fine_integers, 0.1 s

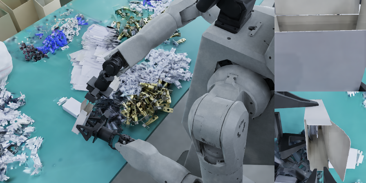R 516 186 226, 29 43 -86, 90 17 39, 7. L 528 256 122, 95 23 20, 30 -83 -47, 70. Camera -55 604 1113, 39 -50 -77, -79 -61 0
51553,18623,22641,-18184,-23818,-8345,719,52816,25630,12245,-16890,2158,-19357,6990

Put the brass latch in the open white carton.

51344,17860,23328,-18421,-23715,-8349,3448,52815,25627,12239,-16889,2160,-19356,6629
